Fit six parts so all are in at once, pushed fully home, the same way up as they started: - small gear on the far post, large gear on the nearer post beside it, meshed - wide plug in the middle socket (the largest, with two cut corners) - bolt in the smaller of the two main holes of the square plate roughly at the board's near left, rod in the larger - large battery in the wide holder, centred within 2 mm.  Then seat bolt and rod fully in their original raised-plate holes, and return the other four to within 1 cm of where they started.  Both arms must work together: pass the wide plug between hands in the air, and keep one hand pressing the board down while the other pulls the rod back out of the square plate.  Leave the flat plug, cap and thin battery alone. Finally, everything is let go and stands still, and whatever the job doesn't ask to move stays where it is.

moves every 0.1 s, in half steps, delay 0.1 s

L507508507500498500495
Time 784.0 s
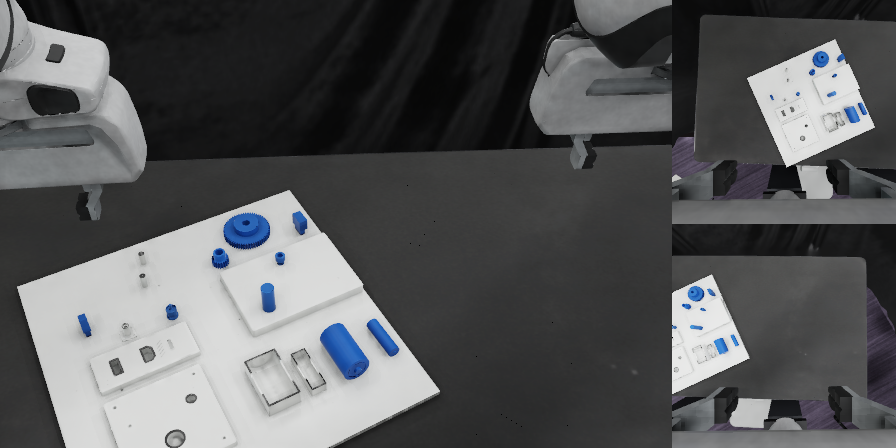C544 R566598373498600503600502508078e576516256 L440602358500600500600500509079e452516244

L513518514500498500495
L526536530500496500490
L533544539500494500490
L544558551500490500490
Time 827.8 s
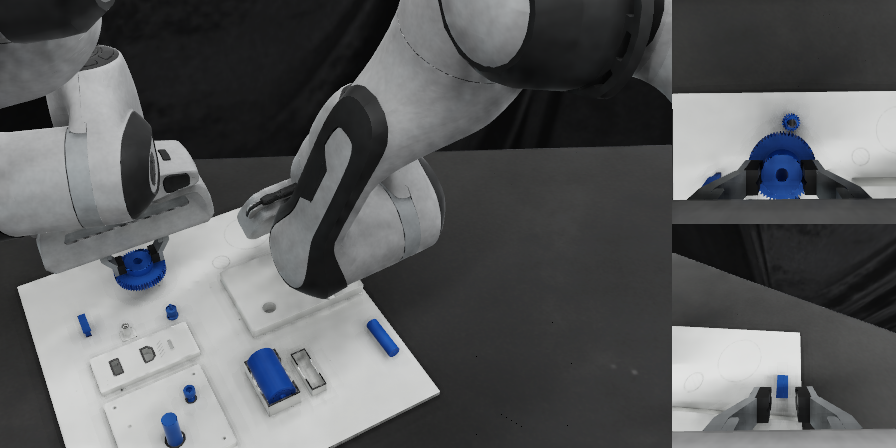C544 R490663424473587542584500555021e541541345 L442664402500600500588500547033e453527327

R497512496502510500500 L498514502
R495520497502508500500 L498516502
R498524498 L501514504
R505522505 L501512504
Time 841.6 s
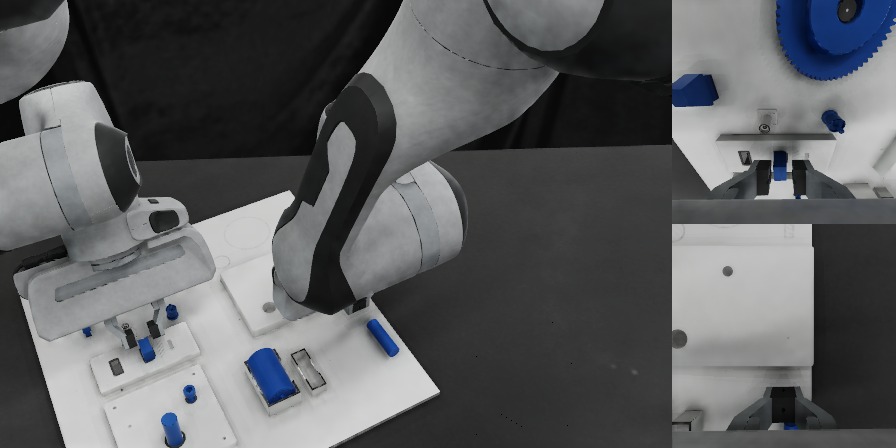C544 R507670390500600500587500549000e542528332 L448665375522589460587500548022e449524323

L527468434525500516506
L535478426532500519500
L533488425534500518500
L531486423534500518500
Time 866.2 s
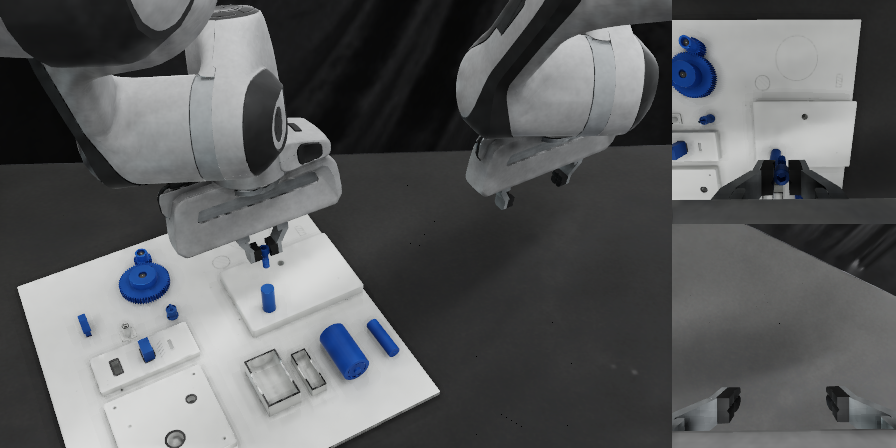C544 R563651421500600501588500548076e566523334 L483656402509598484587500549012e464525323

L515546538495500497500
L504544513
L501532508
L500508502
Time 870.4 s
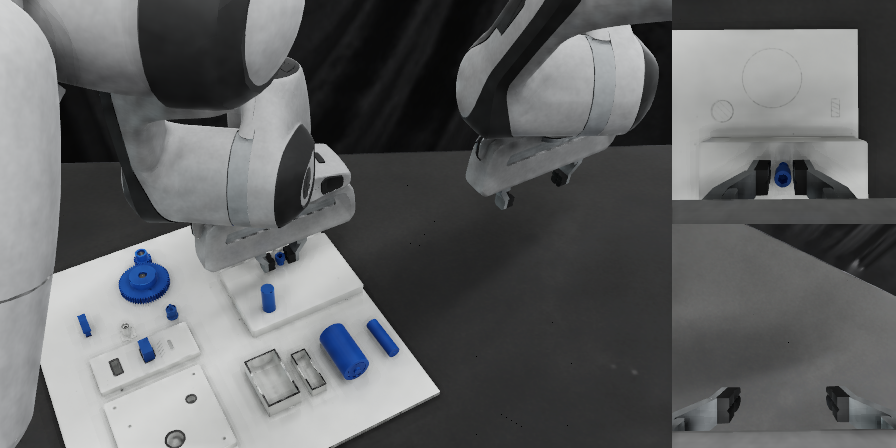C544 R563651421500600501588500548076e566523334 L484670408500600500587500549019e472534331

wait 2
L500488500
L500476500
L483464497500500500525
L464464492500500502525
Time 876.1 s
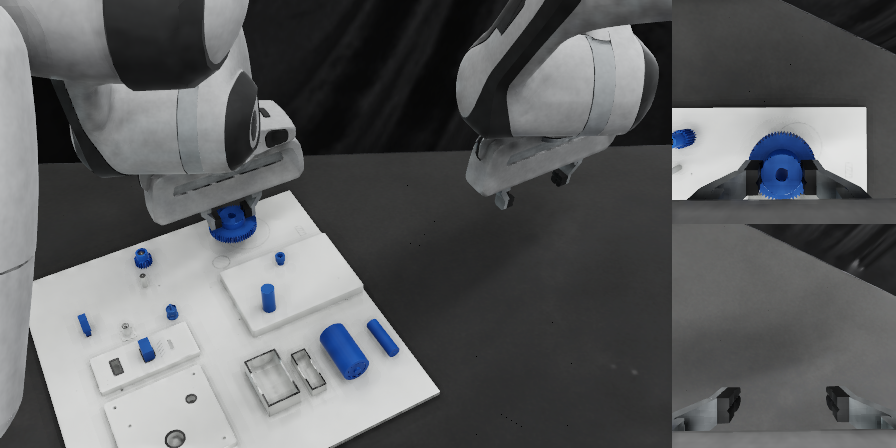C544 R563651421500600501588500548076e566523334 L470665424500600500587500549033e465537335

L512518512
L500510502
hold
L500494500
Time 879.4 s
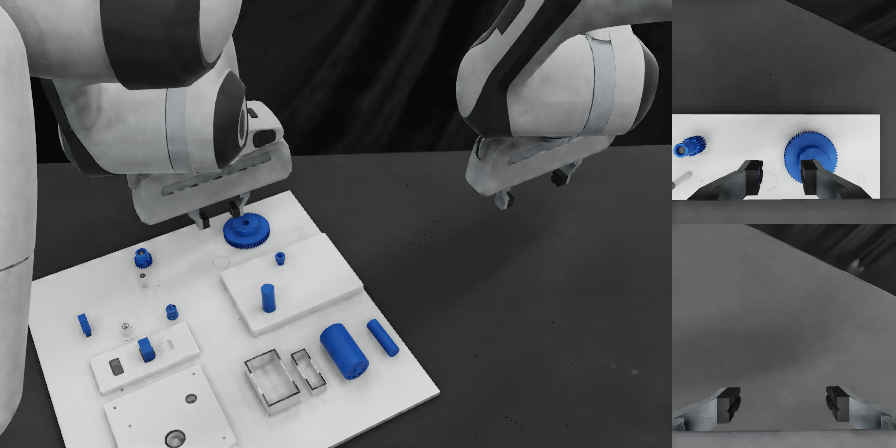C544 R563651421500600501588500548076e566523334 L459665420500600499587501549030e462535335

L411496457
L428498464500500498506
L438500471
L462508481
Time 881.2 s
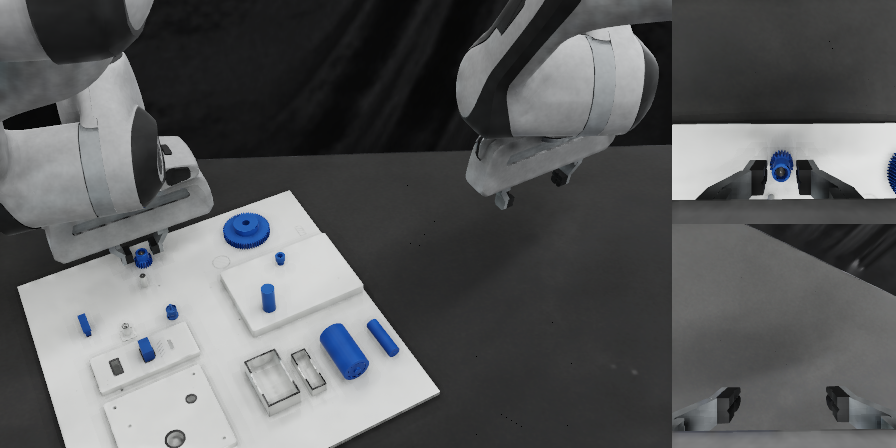C544 R563651421500600501588500548076e566523334 L440671412500600500587500549024e453534335

L500498502500500500490
L500498500500500500492
L500500500500500500491
L502500500500500500493
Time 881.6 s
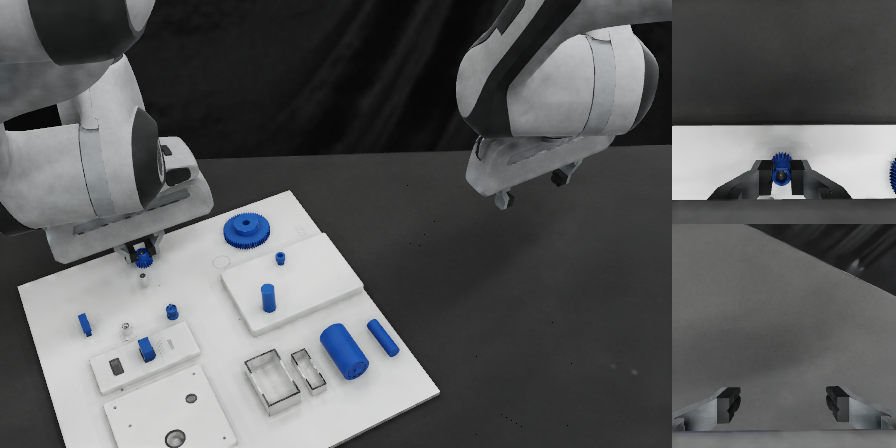C544 R563651421500600501588500548076e566523334 L439671412500600500587500549015e453534336

L500500500500500500495
L500500500500500500495
L500500500500500500505
hold
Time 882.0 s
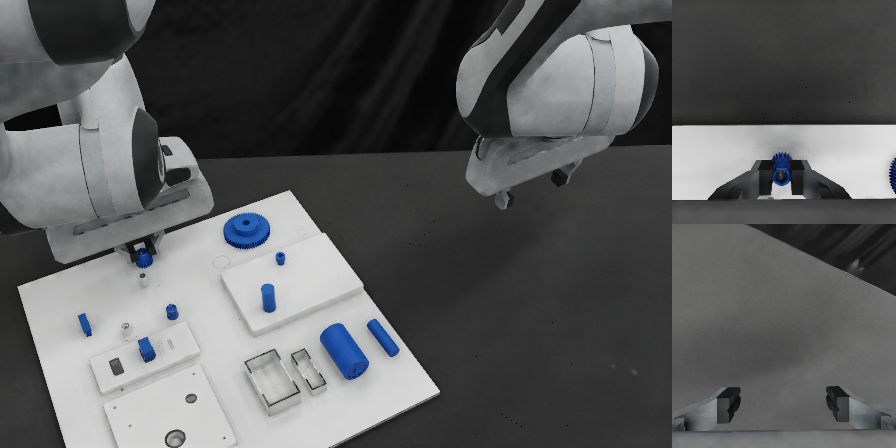C544 R563651421500600501588500548076e566523334 L439671412500600500587500549015e453534335

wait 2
L499494496
L501490494
L501482494
L499478496
L500476498
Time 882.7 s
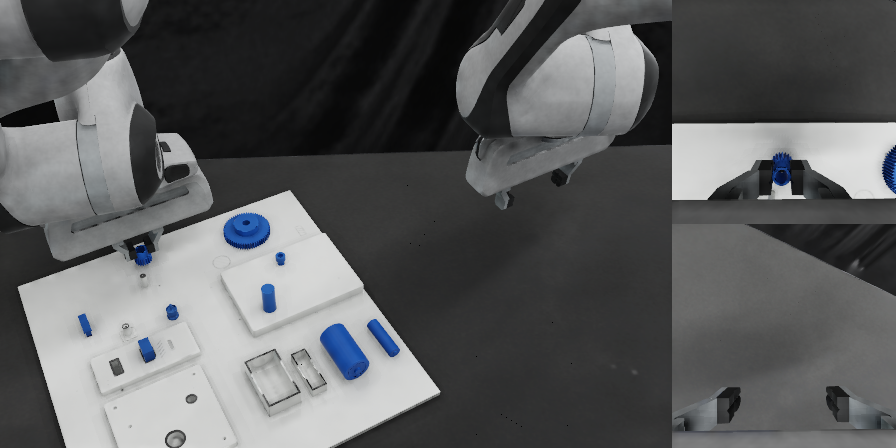C544 R563651421500600501588500548076e566523334 L440668412501600500587499549015e453532334

L500476498
L508476499
L516474497
L542482498
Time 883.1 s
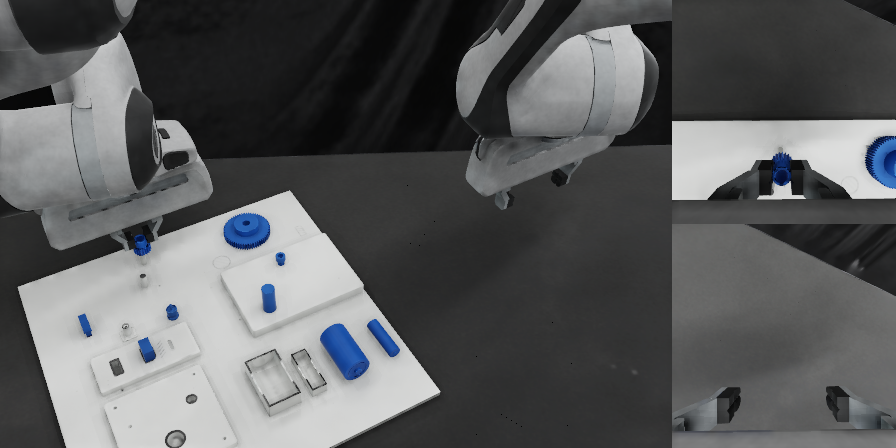C544 R563651421500600501588500548076e566523334 L441663412501600500587499549015e454530331

L561494499
L578508502
L582512503
L568516504
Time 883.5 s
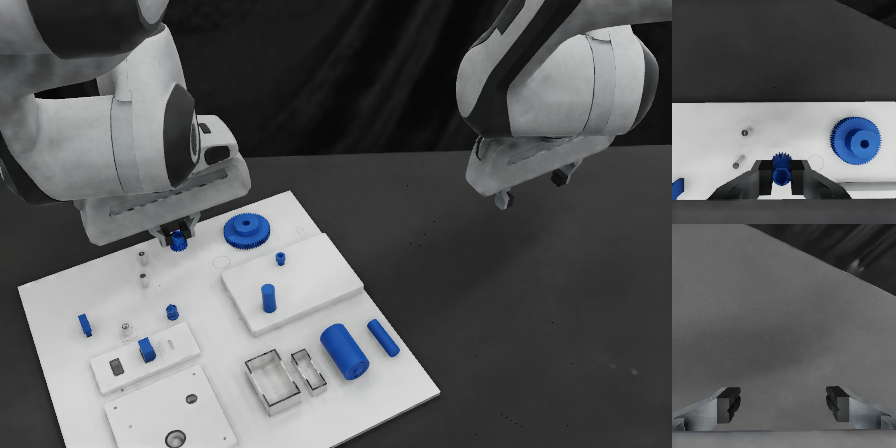C544 R563651421500600501588500548076e566523334 L457663411501600499587499549015e459530330

L556520504
L527524503
L515524503
L503514504
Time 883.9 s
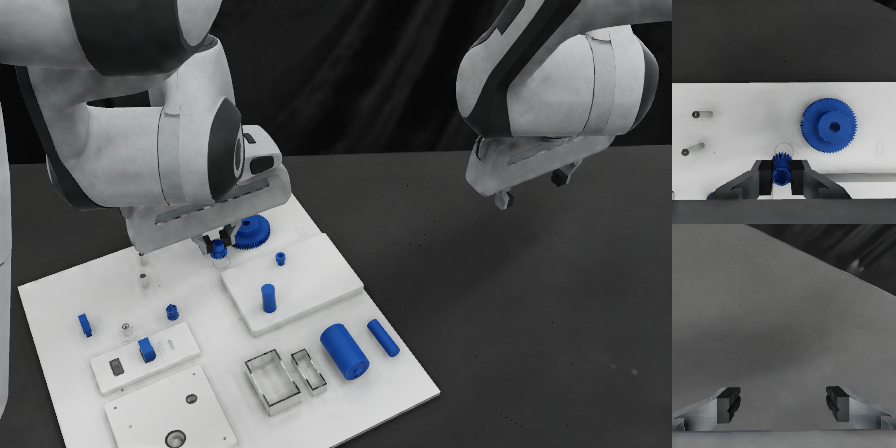C544 R563651421500600501588500548076e566523334 L464666411500600499587500548015e463532331

L501504504
hold
hold
hold
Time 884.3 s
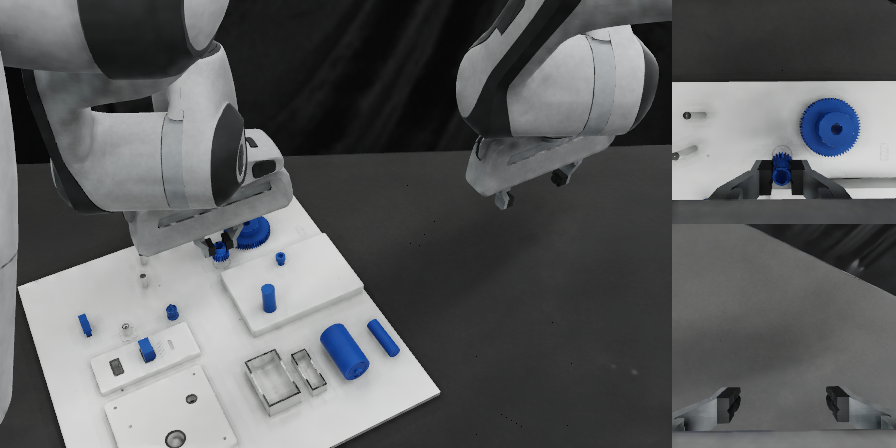C544 R563651421500600501588500548076e566523334 L465668412500600500587500549015e463533333

hold
L500508500
L498514500
L498516502
L501514504
L503508504
L500506502
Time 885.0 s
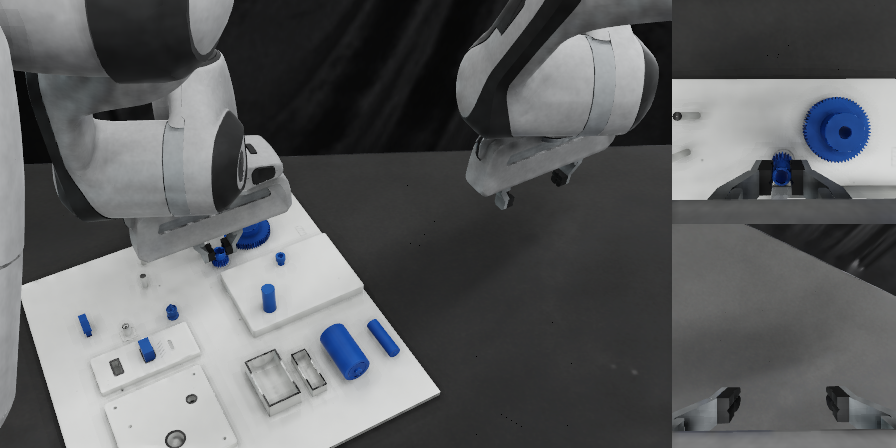C544 R563651421500600501588500548076e566523334 L465670412500600499587500549015e463534334

L498504502
L500504502
L500504502500500500514
L500504502500500500509
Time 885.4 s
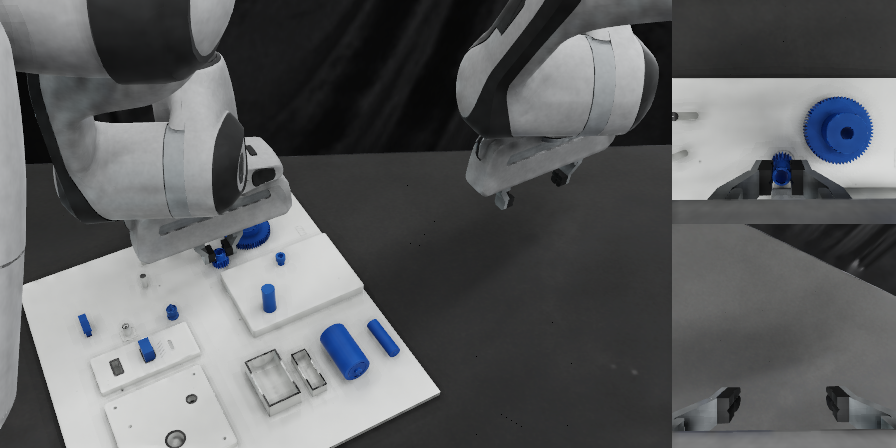C544 R563651421500600501588500548076e566523334 L465671412500600499587500549017e463535334

L500502502502500500506
hold
hold
hold
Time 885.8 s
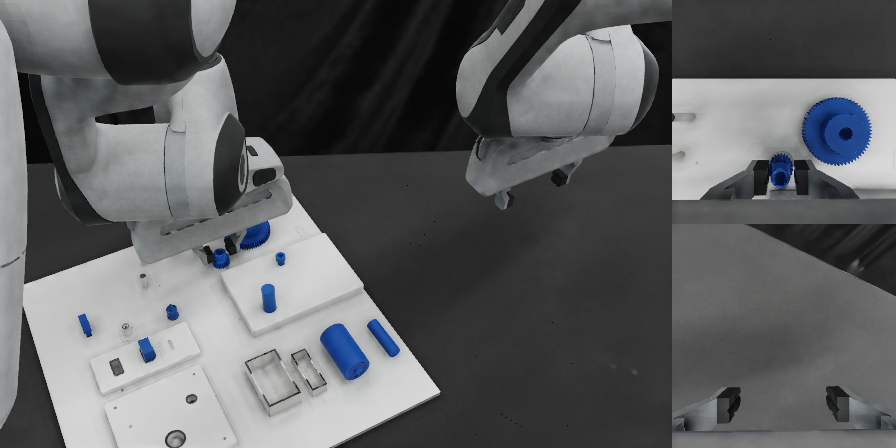C544 R563651421500600501588500548076e566523334 L465671412500600500587500549022e463534334

hold
L500486500
L500472500
L489462472
L476466445
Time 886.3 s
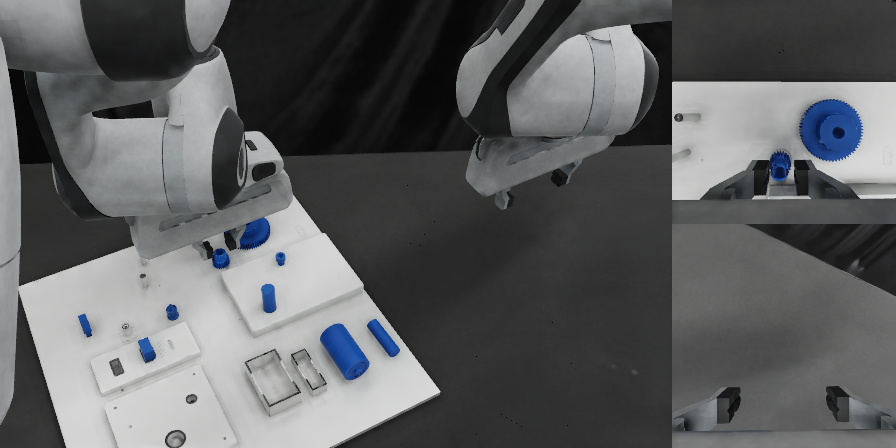C544 R563651421500600501588500548076e566523334 L464667411501600500587499549022e462531331

L461482410
L455490398
L452494391
L452492393
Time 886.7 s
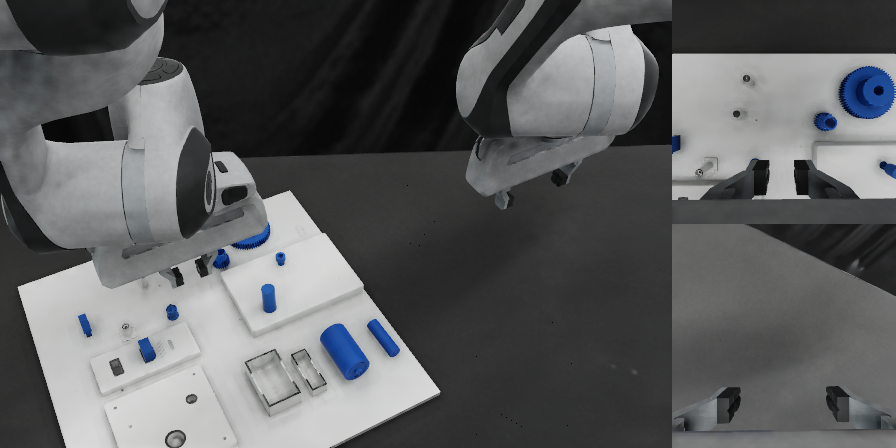C544 R563651421500600501588500548076e566523334 L455664392500600500587500549022e458524322

L461494410
L468498423
L481506453
L488514470
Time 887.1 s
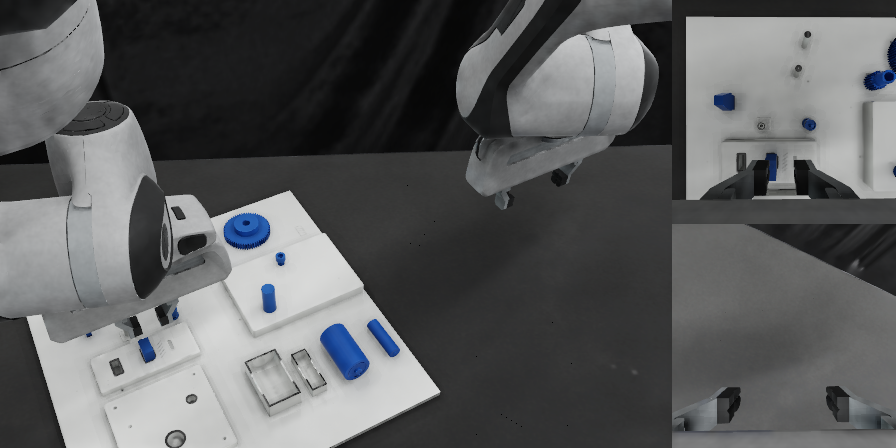C544 R563651421500600501588500548076e566523334 L448664376500600500587500549022e454519316

L496510489
L499504496
hold
hold
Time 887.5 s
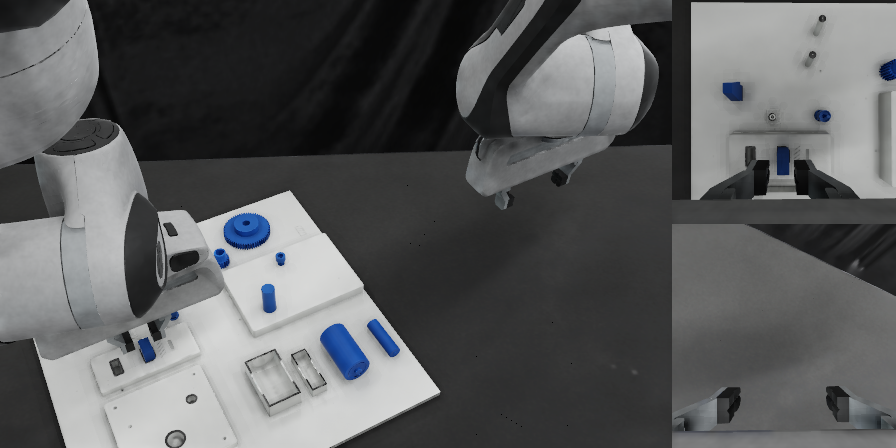C544 R563651421500600501588500548076e566523334 L448665374501600500587499549022e454520317

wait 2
L502506502
L502512502
L500522502
L498528502
L498522502
L501516504
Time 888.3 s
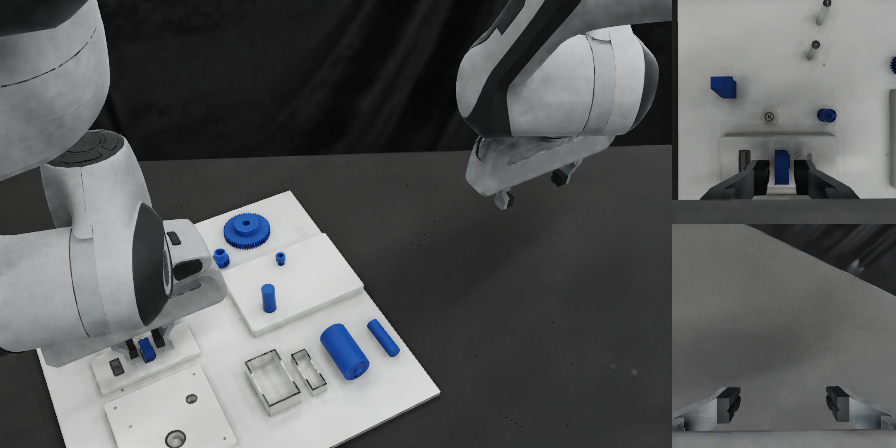C544 R563651421500600501588500548076e566523334 L448670374500600500587500549022e454522320

L501506504500500500495
L498504502500500500495
L498502500500500500490
L498500500500500500493
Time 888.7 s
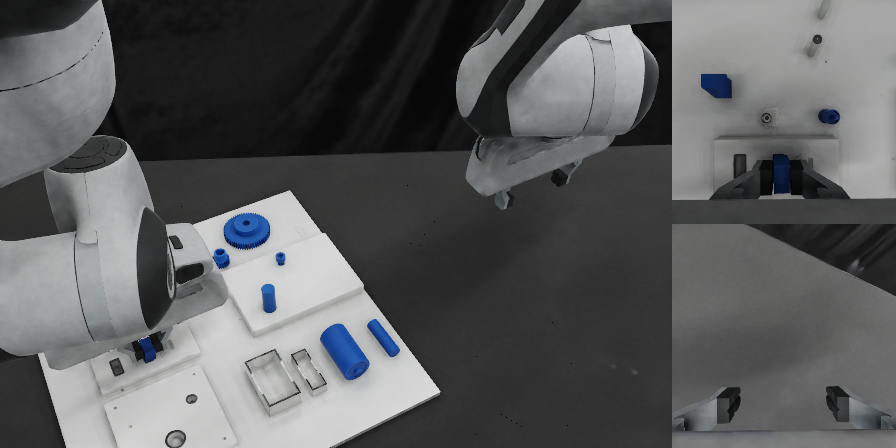C544 R563651421500600501588500548076e566523334 L448671374501600500587500549014e454522321

L500500500500500500495
L500500500500500500494
L500500500500500500495
L500500500500500500495
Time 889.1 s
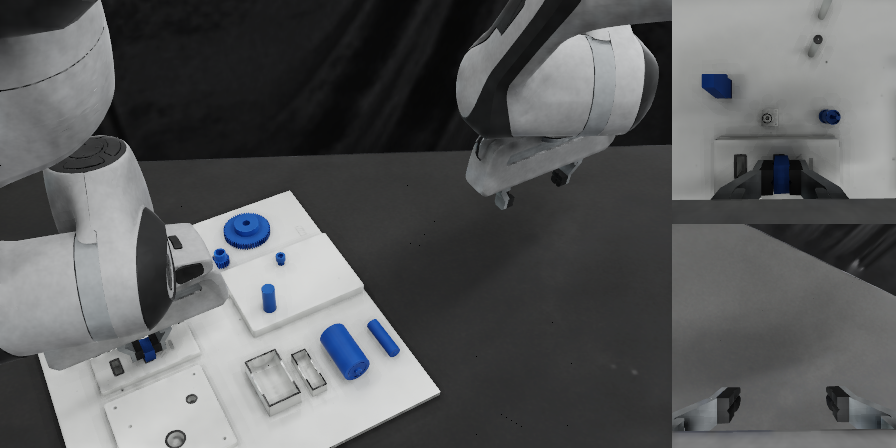C544 R563651421500600501588500548076e566523334 L448671374501600500587500549012e454522321

L500500500500500500505
hold
hold
hold
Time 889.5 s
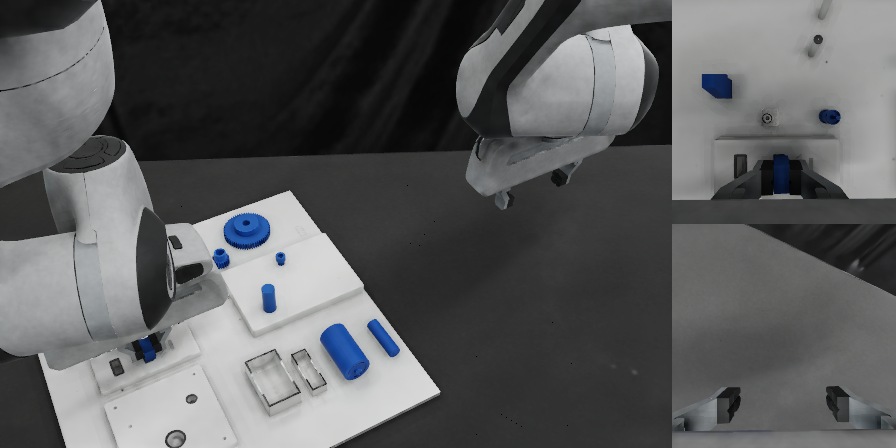C544 R563651421500600501588500548076e566523334 L448671374501600500587500549012e454522320

L500496498
L499490496
L499482496
L499476496
L504466501
L507458507
